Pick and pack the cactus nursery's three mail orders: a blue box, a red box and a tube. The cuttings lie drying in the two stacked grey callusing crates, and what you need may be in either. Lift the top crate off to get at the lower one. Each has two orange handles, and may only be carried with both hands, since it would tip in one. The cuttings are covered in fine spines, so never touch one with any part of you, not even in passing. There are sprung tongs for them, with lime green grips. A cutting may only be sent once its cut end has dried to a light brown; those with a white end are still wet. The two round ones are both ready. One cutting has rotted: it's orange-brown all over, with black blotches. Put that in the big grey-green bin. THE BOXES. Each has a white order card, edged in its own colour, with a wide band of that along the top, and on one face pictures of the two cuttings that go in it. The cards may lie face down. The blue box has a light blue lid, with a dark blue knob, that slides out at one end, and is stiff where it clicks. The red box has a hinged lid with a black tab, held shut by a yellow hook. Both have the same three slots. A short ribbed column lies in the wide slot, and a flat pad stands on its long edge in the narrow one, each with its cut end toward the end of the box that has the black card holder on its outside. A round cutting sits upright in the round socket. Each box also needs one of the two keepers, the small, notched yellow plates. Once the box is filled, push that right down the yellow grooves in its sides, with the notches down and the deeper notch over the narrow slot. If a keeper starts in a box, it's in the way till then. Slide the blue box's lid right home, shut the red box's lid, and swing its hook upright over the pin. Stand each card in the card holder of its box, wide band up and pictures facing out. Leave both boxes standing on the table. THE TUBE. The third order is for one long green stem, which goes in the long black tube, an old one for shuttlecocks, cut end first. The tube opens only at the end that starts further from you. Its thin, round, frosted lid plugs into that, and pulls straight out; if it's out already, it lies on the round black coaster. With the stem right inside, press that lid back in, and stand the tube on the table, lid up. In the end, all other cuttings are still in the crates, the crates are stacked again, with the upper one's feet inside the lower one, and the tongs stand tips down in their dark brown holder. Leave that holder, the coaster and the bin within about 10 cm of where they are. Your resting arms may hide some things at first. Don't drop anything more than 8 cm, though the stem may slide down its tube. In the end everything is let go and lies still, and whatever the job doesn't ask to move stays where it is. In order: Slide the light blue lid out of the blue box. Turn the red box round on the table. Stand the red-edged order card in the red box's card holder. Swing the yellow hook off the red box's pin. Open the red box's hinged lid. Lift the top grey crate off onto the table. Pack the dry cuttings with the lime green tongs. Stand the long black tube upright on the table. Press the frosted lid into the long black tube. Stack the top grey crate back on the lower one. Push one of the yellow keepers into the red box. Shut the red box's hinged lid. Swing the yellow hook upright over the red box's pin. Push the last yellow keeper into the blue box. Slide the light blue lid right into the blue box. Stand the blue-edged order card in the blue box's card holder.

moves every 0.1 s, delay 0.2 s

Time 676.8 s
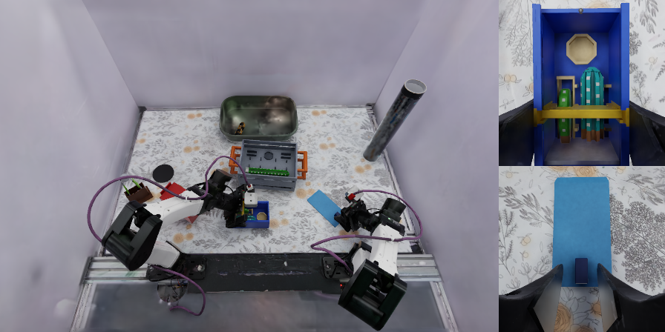C557 R578736348445553564577502564040 L494734348576564501500501400082

R501510501
R500507501
R501504501
R500503500
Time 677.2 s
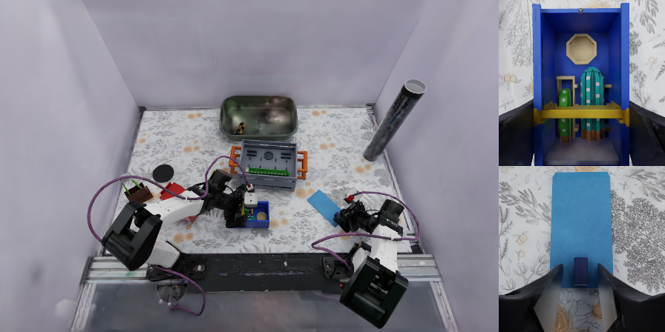C557 R578739348445553564577502564040 L494734348576564501500501400082

R500503500
R500503499
R500503499
R500502499
